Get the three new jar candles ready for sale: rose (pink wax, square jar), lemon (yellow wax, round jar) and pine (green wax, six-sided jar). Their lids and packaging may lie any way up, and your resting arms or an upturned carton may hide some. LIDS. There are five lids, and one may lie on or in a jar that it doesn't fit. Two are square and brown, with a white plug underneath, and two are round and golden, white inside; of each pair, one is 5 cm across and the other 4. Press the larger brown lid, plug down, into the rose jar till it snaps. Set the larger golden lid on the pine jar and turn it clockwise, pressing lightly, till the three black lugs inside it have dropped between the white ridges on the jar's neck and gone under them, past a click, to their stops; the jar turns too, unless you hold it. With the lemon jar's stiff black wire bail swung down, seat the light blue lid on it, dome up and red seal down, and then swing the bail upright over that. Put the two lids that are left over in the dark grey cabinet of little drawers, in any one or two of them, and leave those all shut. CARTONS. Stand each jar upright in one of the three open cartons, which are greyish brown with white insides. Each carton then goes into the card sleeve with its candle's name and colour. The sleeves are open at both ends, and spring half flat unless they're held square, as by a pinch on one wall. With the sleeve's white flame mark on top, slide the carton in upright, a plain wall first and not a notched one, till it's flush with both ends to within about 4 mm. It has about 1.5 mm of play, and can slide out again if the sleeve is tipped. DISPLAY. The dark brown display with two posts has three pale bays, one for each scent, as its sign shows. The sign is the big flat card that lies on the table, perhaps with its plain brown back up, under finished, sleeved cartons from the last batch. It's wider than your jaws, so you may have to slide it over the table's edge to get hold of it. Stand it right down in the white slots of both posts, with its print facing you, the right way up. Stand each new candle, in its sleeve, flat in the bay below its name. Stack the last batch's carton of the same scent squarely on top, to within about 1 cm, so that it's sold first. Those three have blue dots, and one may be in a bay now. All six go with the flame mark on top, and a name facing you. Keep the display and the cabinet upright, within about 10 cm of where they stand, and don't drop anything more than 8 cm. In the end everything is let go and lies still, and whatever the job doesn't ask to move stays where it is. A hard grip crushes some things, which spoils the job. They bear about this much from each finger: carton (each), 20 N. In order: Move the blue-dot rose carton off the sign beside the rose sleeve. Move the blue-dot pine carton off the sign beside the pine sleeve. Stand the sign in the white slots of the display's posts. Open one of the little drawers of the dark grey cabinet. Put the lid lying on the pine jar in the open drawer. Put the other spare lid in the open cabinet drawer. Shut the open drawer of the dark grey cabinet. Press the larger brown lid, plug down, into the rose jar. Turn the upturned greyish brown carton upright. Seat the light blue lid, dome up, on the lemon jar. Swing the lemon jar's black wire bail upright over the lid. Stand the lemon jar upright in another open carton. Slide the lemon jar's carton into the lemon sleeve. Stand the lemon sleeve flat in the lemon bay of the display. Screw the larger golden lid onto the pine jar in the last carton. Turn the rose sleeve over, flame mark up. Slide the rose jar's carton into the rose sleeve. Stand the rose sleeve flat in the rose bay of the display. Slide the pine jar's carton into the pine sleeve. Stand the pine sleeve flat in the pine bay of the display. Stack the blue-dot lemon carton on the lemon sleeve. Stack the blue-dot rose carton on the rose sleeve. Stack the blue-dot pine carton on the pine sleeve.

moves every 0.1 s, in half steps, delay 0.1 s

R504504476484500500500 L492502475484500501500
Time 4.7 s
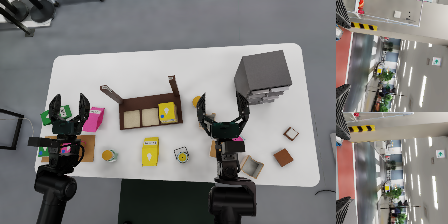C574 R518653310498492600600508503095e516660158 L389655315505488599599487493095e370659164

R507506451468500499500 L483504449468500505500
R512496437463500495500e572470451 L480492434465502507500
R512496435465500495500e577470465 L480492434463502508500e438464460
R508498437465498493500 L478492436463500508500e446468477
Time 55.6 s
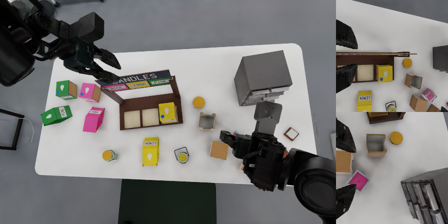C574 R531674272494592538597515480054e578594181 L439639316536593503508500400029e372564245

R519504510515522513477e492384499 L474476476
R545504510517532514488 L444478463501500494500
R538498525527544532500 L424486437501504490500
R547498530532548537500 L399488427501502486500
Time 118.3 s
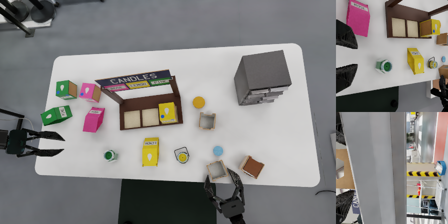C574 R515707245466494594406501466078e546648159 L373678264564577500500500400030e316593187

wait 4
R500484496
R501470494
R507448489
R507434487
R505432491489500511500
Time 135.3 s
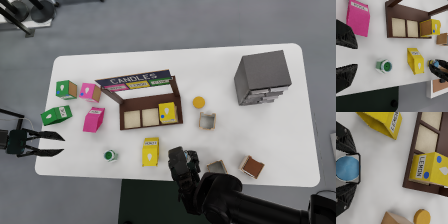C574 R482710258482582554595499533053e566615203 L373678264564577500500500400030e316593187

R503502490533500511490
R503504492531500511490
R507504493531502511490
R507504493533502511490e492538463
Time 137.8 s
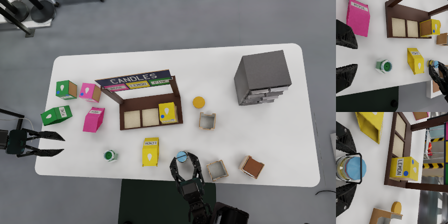C574 R482709258471546584595502532054e565627190 L373678264564577500500500400030e316593187

R501496506502500500505
R499494506
R499494508
R499494506
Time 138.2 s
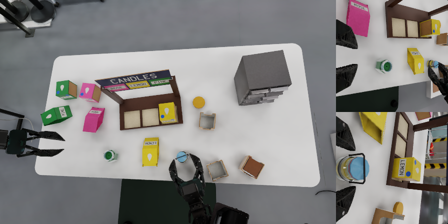C574 R482710257471547584595501532065e565627190 L373678264564577500500500400030e316593187

R500496504
R503488494
R506478483
R513458467
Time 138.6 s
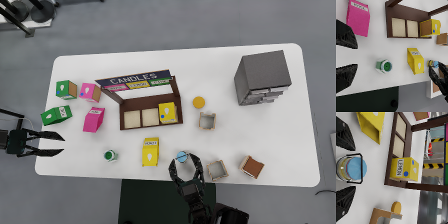C574 R482708257471546584595501532065e566625189 L373678264564577500500500400030e316593187

R518446456
R515442470489490485500
R511444487479480472500
R505446510479470466500
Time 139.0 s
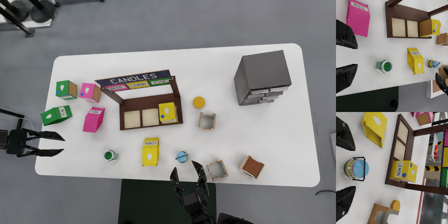C574 R484699249471554579593496537065e572616186 L373678264564577500500500400030e316593187

R502466518475464464500
R502476524475460464500
R500476526479458466500
R500482526477456468500
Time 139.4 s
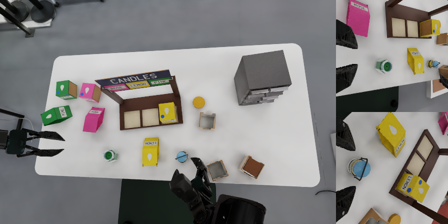C574 R485696249469577556577485563065e575604189 L373678264564577500500500400030e316593187

R496484526475454472500
R499486532477452474500
R499490530476450478500e460500584
R500496526476454482500e461502572
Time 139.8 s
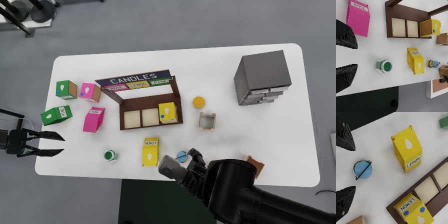C574 R485695251471592527547489588065e570602205 L373678264564577500500500400030e316593187

R500502522479462486500
R501506512485472491500
R503508508489480495500
R502506502494490497500
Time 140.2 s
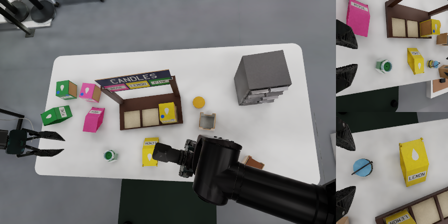C574 R485696254474596507523499597065e564601215 L373678264564577500500500400030e316593187

hold
hold
R504502500
hold
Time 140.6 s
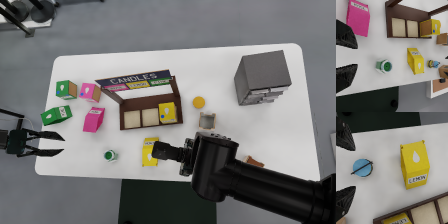C574 R485696254475597505520500598065e563601217 L373678264564577500500500400030e316593187

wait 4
R494520501
R488534501500498500500
R485532493
R487526495
R490524499
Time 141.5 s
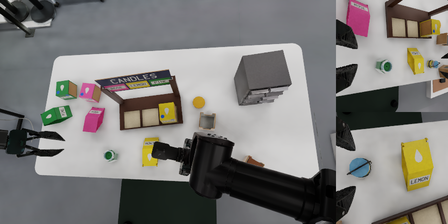C574 R484701255475597505519500598065e561603218 L373678264564577500500500400030e316593187

R490524499
R492516499
R494514499
R494514499
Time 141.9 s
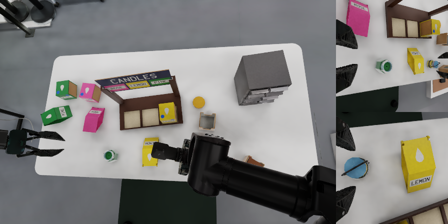C574 R483705255475597505519500598065e560605219 L373678264564577500500500400030e316593187

R492516497
R492516499
R494512499
R496506498500498500460
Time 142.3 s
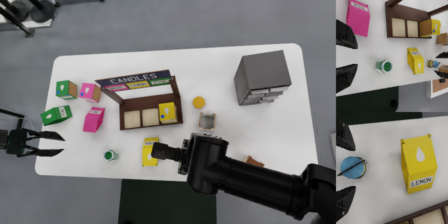C574 R482708255475597505519500598065e559606220 L373678264564577500500500400030e316593187

R494502499500498502460
R496500498500498502460
R498500500500500500460
R500500500500500500460
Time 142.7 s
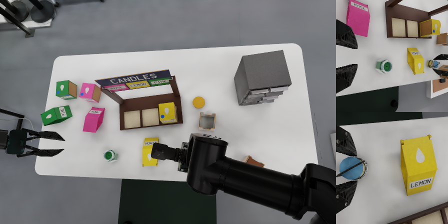C574 R482709255475597505518500598046e559607220 L373678264564577500500500400030e316593187

R498500500500500500460
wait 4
R500484500
R500468500
R503440506
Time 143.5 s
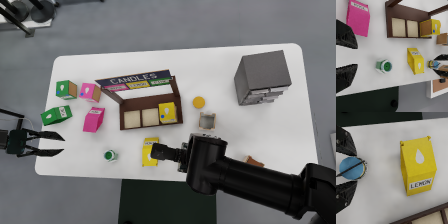C574 R482707254475597504518500598046e559606220 L373678264564577500500500400030e316593187

R507420509
R519400528
R528388542504498500490
R548412566504498500490
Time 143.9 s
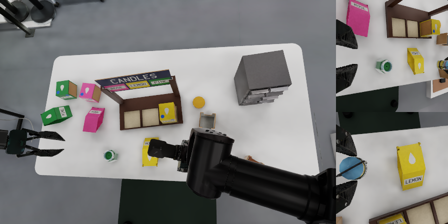C574 R484691256475597503518502598046e562599219 L373678264564577500500500400030e316593187

R562440581504496500490
R583476591
R590492598502498500490
R594498600
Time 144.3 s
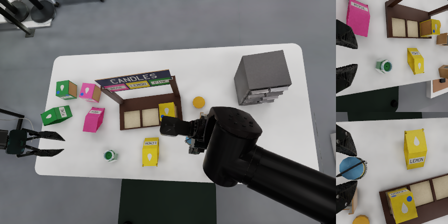C574 R496681272474597503514500599046e565591216 L373678264564577500500500400030e316593187

R594496600500500498490
R567500574e495510507
R543506548502500500490e495516507
R512512517
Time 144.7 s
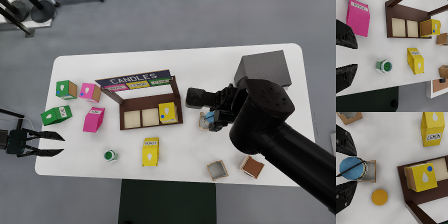C574 R511681288475597503513500599046e565590217 L373678264564577500500500400030e316593187

R505514506
R498508500
hold
hold
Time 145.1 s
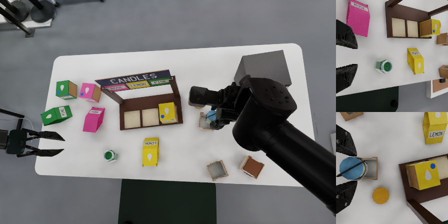C574 R512683290475597503513500599046e564592217 L373678264564577500500500400030e316593187

hold
R486508503
R474518504
R476532500
R490540499500500502490
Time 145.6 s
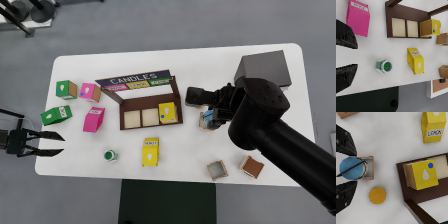C574 R509685290475597504512499599046e563593219 L373678264564577500500500400030e316593187

R498538496
R500536496
R498532498
R500530498
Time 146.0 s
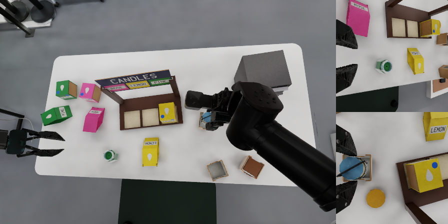C574 R509693290474596504513499599046e562596220 L373678264564577500500500400030e316593187

R500538498
R500542500
R500536496
R500528498
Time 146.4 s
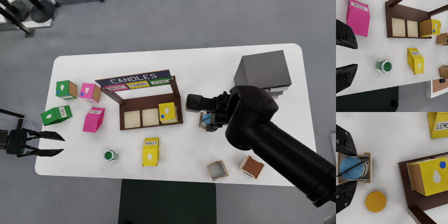C574 R509700290474596504513499599046e560599221 L373678264564577500500500400030e316593187

R500524500
R500522498
R500518498
R498516500
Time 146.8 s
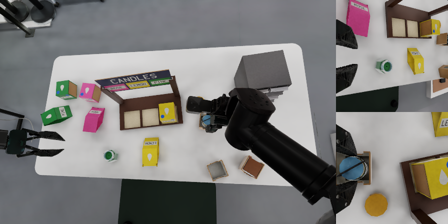C574 R509704290474596504513499599046e559601221 L373678264564577500500500400030e316593187

R500510500
R500510498
R500514500
R500514500
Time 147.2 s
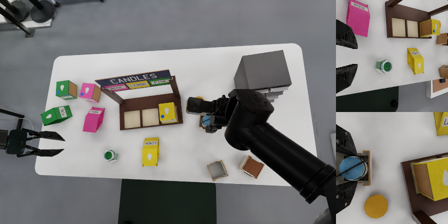C574 R509707290474596504513499599046e559602221 L373678264564577500500500400030e316593187

R498508498
hold
hold
hold
R500502500500500500517
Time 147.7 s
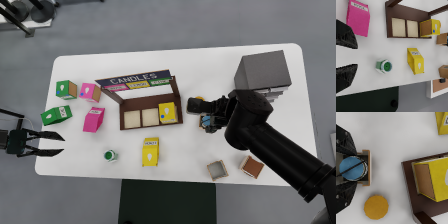C574 R509708290474596504513499599046e559603222 L373678264564577500500500400030e316593187

R500502498500500500517
R500502498500500500516
R500500500500500500507
hold
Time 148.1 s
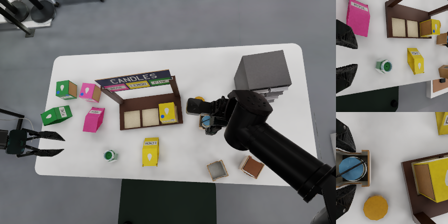C574 R509708290474596504513499599061e559603222 L373678264564577500500500400030e316593187

hold
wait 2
R504486500
R508474499
R516450500 L526510496500500496521
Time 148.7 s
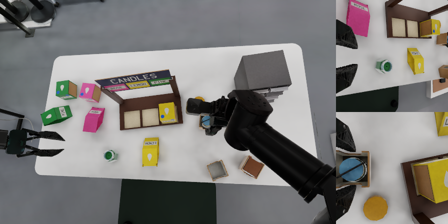C574 R509707290474596504512500599062e559602221 L373678264564577500500500400030e316593187

R520434500 L551522489499498492521
R530440503503502514517 L588538474499500488516
R538454500505500528517 L609548468499500484506
R548482498504504538513 L621552461496502482500
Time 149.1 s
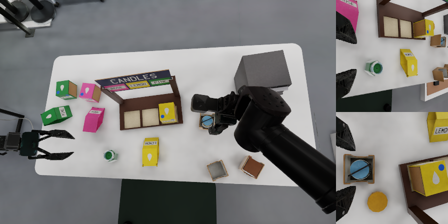C574 R512696289467594504511500599069e564598217 L386682263569572503502502400049e317593191

R542500498504504544505 L619554461497502484500
R534534497503504536500 L621546459497502484500
R530556497503504528500 L622538456497502484500
R514554495502502518500 L623536458496502482500
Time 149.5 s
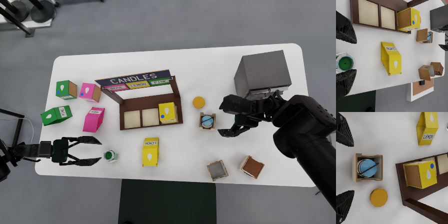C574 R518697289442581508512499599078e567602210 L410691258577563504503502400049e321593204

R510544497501500510500 L621536461496502482500e548528586
R500520502 L599550467497502486500e554538579
R500508500 L579562468497502490500
L550554479497500494500
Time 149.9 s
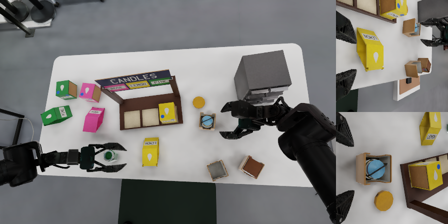C574 R519704289437577508512500599078e565608211 L432698253584554503503501400049e330598219

L535538485
L516520495
L506506497
hold
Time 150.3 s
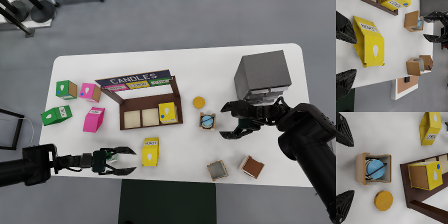C574 R519704289437577508512500599078e565609211 L438705250585552502503500400049e335605225

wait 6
R488518503 L518516500
R474536504 L536530501
R468540501 L542530494
R474534498 L536524497
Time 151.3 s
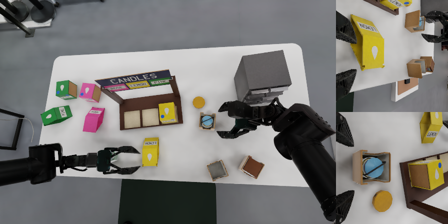C574 R516708290437577509513499599078e563610212 L442708251585552503504500400049e339607227

R478528502 L532522499
R478528502 L530520499
R486518499498500500494 L516512502500500498494
R496510498498500500494 L503504510500500498494
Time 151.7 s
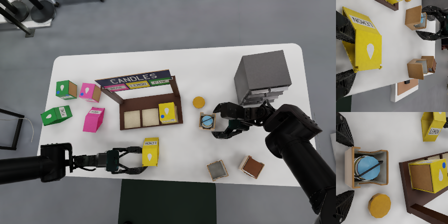C574 R512713290436577508512499599078e560613215 L448712251585552503503500400049e343611230

R500504500500500500488 L495502513500500500488
R498502500500500500488 L497498512500500500488
R498500500500500500488 L499498512500502500488
R498500498500500500488 L498496516500502500488
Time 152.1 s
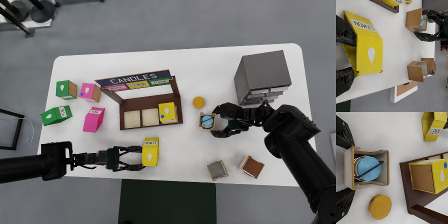C574 R512713290436577508513500599065e560614215 L448712253586552503504500400037e344612230

R500500500500500500488 L498496518500500500488
R500500500500500500488 L498496516500500500488
R502500500500500498494 L499498514500500500488
R500500500500500500494 L497498514502500500488
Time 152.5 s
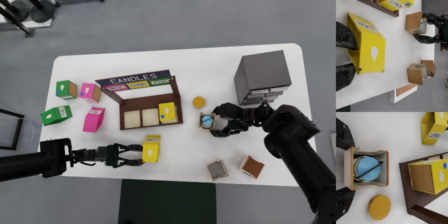C574 R512713290436577508513500599062e560614215 L447712256586552503504499400023e344612231

R500500500500500500494 L499498508502502500488
R502502500500500500504 L498500502500502500490
L500502498500500502492
L500502496500500502493
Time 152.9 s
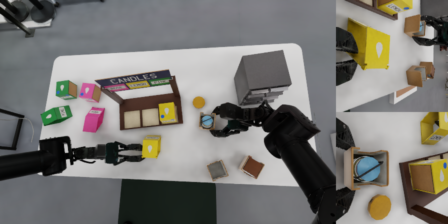C574 R512713290436577508513500599062e560614215 L447711258586551504504500400011e345612231

L499502494498502500494
L497504494498502500495
L498504498500500502495
L498504498
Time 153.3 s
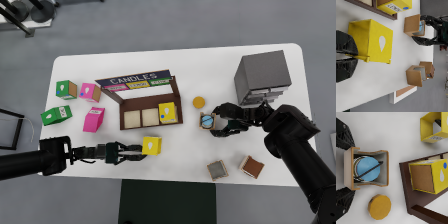C574 R512713290436577508513500599062e560614215 L447711258586551503504500400004e345612231

L498504496
L498504496
L498504496499500508504
L498504496498500516500
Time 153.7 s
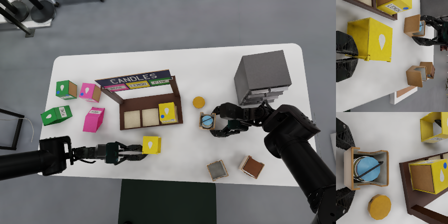C574 R512713290436577508513500599062e560614215 L447711258585552503504500400004e345611231

L498504498498500522500
L498504498500502522500
L498502498500502522500
L498502498500500522500
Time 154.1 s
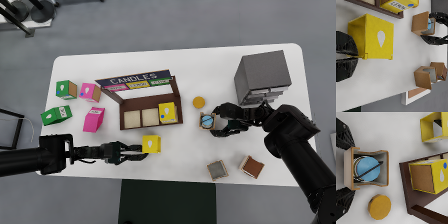C574 R512713290436577508513500599062e560614215 L447712258577564503504500400003e346604234

L500500498500500522500
L500500498500502520500
L502498500499502512500
hold
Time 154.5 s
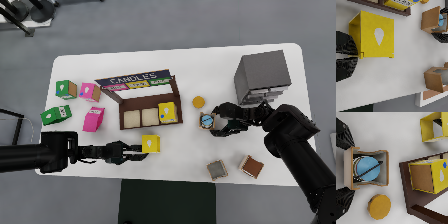C574 R512713290436577508513500599062e560614215 L446712258567574502504500400003e348599238

hold
hold
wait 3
R500484500 L502500500
R500470500 L502502500
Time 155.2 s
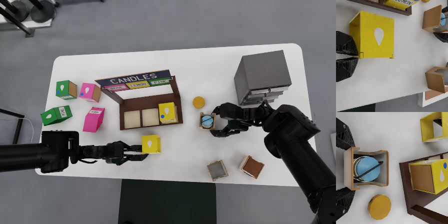C574 R512713290437577508513500599062e561613214 L447712258566575502503500400003e349598238

R492440479
R484418457
R474408434502496502500
R467408423
